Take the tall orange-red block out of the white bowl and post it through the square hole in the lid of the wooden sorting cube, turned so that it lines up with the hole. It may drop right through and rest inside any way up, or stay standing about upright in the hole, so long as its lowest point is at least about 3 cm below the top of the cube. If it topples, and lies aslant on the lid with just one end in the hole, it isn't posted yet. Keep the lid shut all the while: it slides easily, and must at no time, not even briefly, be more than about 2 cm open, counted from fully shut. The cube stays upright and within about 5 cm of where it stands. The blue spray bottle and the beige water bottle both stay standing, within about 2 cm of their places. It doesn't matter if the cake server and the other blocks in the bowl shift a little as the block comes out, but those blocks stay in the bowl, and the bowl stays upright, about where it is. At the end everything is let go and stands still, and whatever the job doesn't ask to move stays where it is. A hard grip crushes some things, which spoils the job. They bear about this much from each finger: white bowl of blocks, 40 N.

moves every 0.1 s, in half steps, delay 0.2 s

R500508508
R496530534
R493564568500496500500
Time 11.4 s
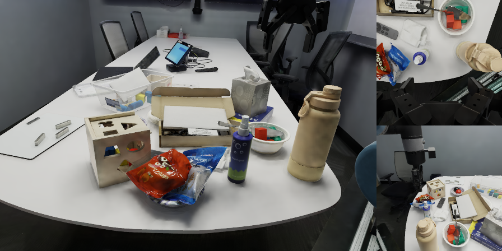C526 R557525393502600499599498514085

R493608604500494502500
R498650632500490502500
R507686649500488502500
R519710651498488502500
R521670613498490502500
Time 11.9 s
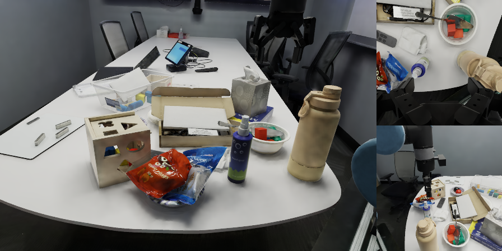C526 R556535404501600500599499516085

R529676602498490502500
R538674586500490502500
R542674576500490502500
R543660560500492500500
R536626542500494500500
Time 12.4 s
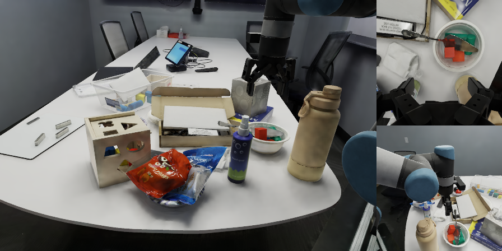C526 R559562423500600500598500522085

R527586523
R517552511
R510530502
R506516498
R504510496
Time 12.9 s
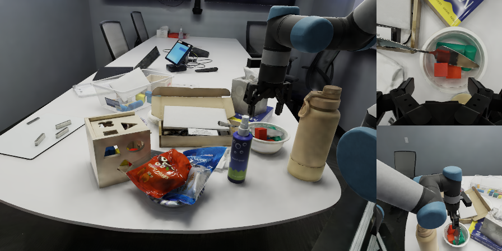C526 R563579430500600501597500525085

R502506496
R502502498
hold
hold
hold
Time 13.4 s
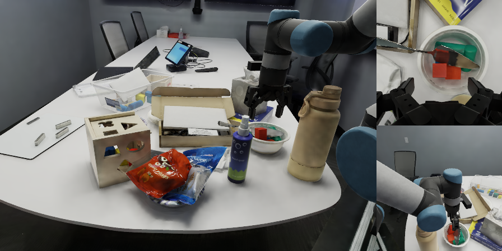C526 R564581430500600500597500525085

R498510502496500500460
R496520506492500498460
R494532508488500495460
R494540510486500495490
R491544512486500493472
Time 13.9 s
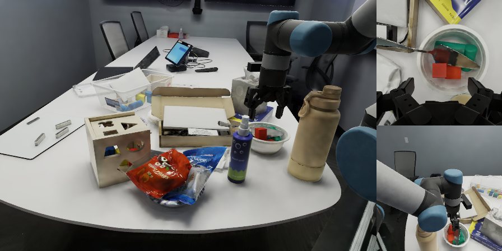C526 R564582430501600499597500525079

R494534510490500496486
R494536506490500496500
R496536502492500498500
R498540500492500498500
R500544498492500498500
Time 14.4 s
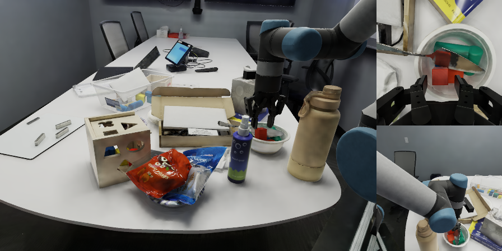C526 R563587431503600493597499525045

R500536498
R498530500
R498522500
R498514500500500500460
R498508500500500500460
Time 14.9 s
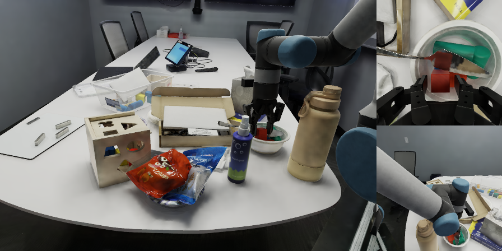C526 R564594430505599488597499525044

R498504500500500500460
hold
R498502500500500500469
R498500500500500500474
R498500500500500500474
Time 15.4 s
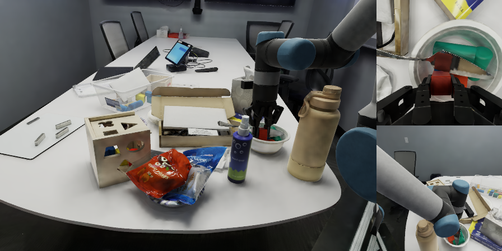C526 R564595430505599488597498525027

R498500500500500500474
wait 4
R500470502
R500440502
R496394500510492504490
R492356500518484507490
R472334493527474511490
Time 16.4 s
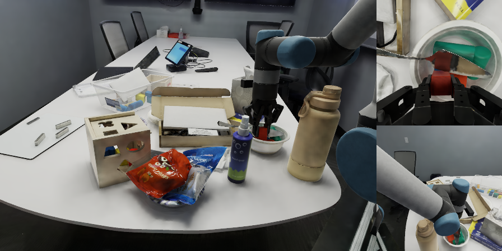C526 R563592430505599488597498525027

R453322486535468516490
R457360486529472513490
R433370477531470516490
R415376470533468516490
R427406472525474511490
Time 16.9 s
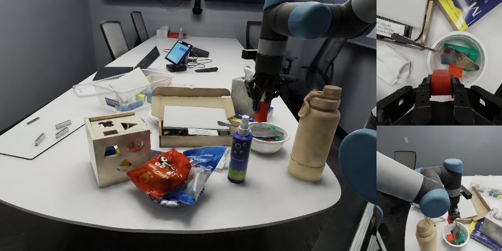C526 R559570429500600501593500536027

R445432479520482509490
R467458488512490505490
R482478495506494502490
R492488498
R496492500
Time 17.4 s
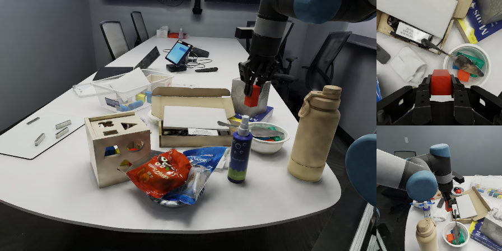C526 R550558426494599512589500546027

R500494500
hold
hold
hold
hold
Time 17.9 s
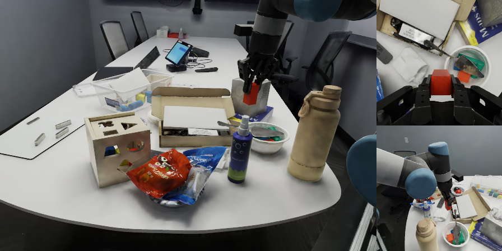C526 R549557426493599513588500548027

hold
R488500503
R450494506
R394486507
R322482501
R250482486498502500490
R285486482
R240494453
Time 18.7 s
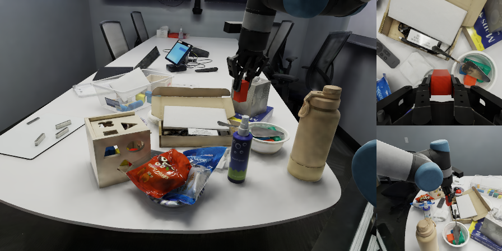C526 R538555427493599513588500548027

R304500456
R257508422
R221518382
R269518395
R249528358
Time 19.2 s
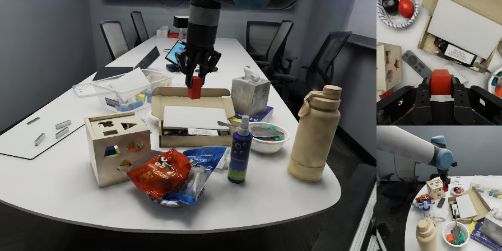C526 R503553421493599512588500547027

R319524387
R312532363
R325534357
R352532371
R393526401
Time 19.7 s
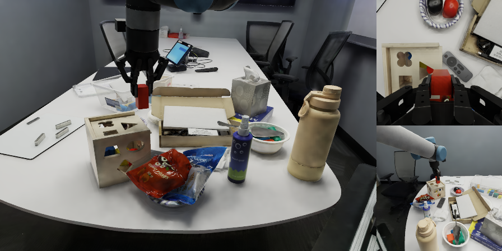C526 R472556406493599512588500547027

R435518435
R466512464
R483508481
R492508492
R496506494
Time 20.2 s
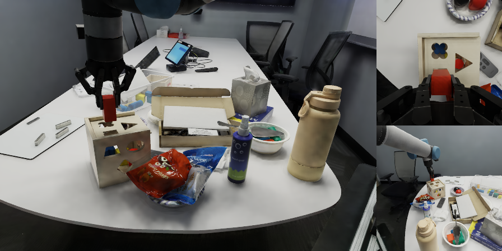C526 R455559390493599512588500547027

R498506496
R500504498
hold
hold
hold
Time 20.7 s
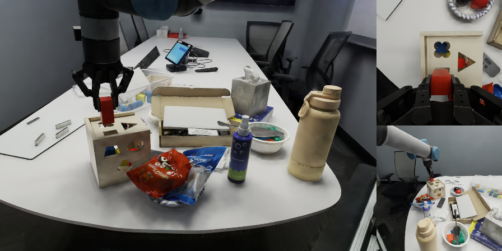C526 R454560389493599512588500547027

hold
R504510500
R508522498
R512532499500500502490
R510530498
R508536498
R506538500
R504544500
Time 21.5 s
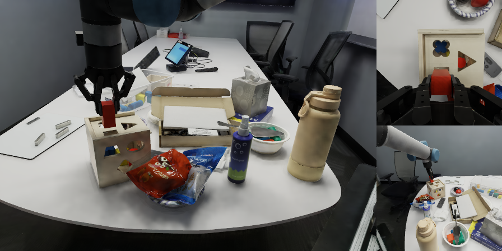C526 R455563389493599513588500547027

R504548500
R502550500
R502546500
R502538500
R502530500
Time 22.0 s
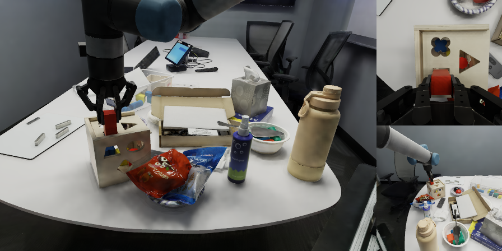C526 R455568389493599513588501547027

R502522500500502500515
R502514502500502500515
R502508502500500500515
R500506500500500500515
R500504500500500500512
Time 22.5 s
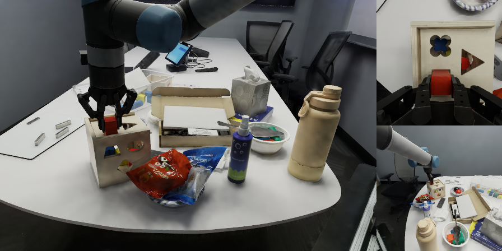C526 R455573389492599513588501547027

hold
hold
hold
hold
hold
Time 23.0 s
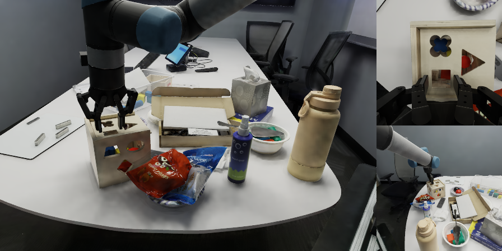C526 R455573389492599513588501547041

hold
hold
R500456500500500500540
R500414500500500500540
R500368502500500500540
R500332502500500500540
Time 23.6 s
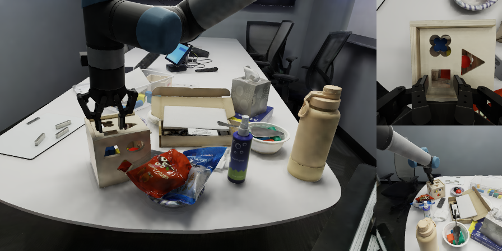C526 R455573389493599513588501547041

R500358502500500500531
R500394502500500500517
R500434500
R500462500
R500478502
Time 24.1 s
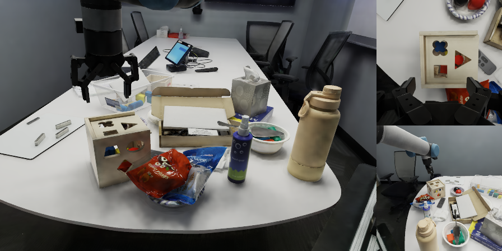C526 R455555389493599512589500547083

R500484502
R500488502
R500492502
R500496500
hold
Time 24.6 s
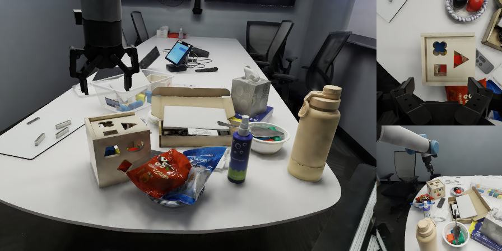C526 R455551389493599512589500547084

hold
R500504500
R500504500
R500504500
R500504500
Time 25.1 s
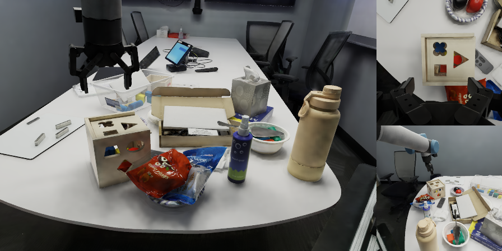C526 R455550389493599512589500547084

R500504500
R500504500
R500504500
R500504500
hold
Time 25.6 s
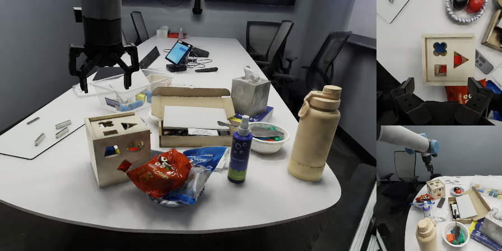C526 R455550389493599513589501547084

hold
hold
hold
hold
hold
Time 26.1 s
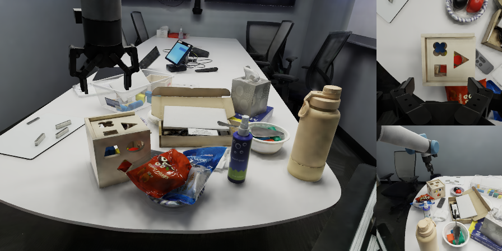C526 R455551389493599512589500547084

done
